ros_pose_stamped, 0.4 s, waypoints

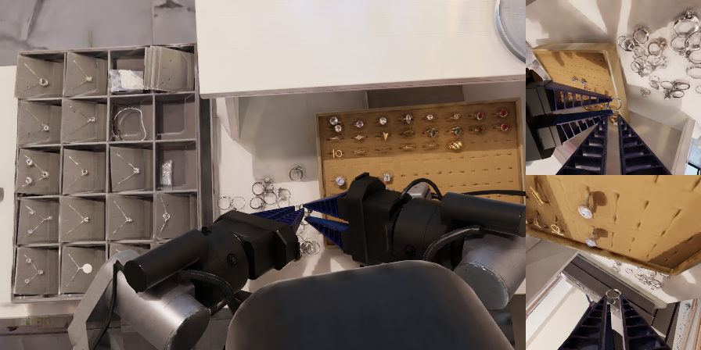R 286 -66 87, 42 62 -66, -84 0 -54, 18. L 285 -42 102, 32 -66 -68, 42 74 -52, 14. Camera 116 29 1113, 22 -4 -97, -16 -99 0
right_pose: {position: {x: 0.2856, y: -0.0663, z: 0.0873}, orientation: {x: -0.707, y: 0.575, z: 0.033, w: 0.411}}
right_gripper: {position: 0.0183}
left_pose: {position: {x: 0.2853, y: -0.0422, z: 0.1016}, orientation: {x: 0.148, y: 0.905, z: -0.326, w: 0.230}}
left_gripper: {position: 0.0141}

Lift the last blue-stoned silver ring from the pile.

right_pose: {position: {x: 0.2879, y: -0.1070, z: 0.1009}, orientation: {x: -0.813, y: 0.518, z: -0.073, w: 0.256}}
right_gripper: {position: 0.0117}
left_pose: {position: {x: 0.3222, y: -0.0480, z: 0.0794}, orientation: {x: 0.340, y: 0.892, z: -0.192, w: 0.229}}
left_gripper: {position: 0.0127}
